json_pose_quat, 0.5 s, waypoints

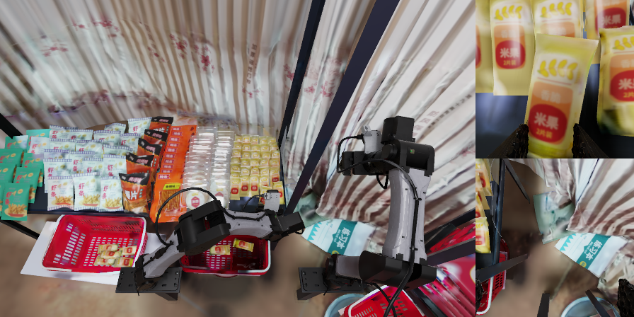R 273 -349 752, 46 1 -89, 1 -100 -1, 94. L 266 -95 477, 81 6 -58, 3 -100 -7, 32. Camera -154 32 1415, 56 -2 -83, 0 -100 2
{"right": {"position": [0.273, -0.349, 0.752], "rotation": [0.006, -0.971, -0.004, -0.239], "gripper": 0.094}, "left": {"position": [0.266, -0.095, 0.477], "rotation": [0.039, -0.889, 0.005, -0.455], "gripper": 0.032}}

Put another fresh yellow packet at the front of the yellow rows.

{"right": {"position": [0.272, -0.349, 0.752], "rotation": [0.007, -0.971, -0.004, -0.239]}, "left": {"position": [0.276, -0.092, 0.472], "rotation": [0.044, -0.882, 0.002, -0.470], "gripper": 0.044}}
